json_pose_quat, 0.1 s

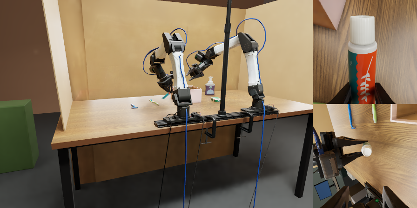R 347 26 198, 1 83 -56, -17 -55 -82, 39. L 348 166 106, -4 -49 -87, -99 -12 12, 25. Camera -877 726 337, 91 -34 -23, -35 -94 0
{"right": {"position": [0.347, 0.026, 0.198], "rotation": [0.466, -0.881, 0.076, 0.036], "gripper": 0.039}, "left": {"position": [0.348, 0.166, 0.106], "rotation": [0.208, 0.733, -0.631, 0.149], "gripper": 0.025}}

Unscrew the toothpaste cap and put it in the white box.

{"right": {"position": [0.346, 0.036, 0.194], "rotation": [0.460, -0.883, 0.085, 0.041], "gripper": 0.040}, "left": {"position": [0.346, 0.148, 0.126], "rotation": [0.217, 0.699, -0.654, 0.191], "gripper": 0.000}}
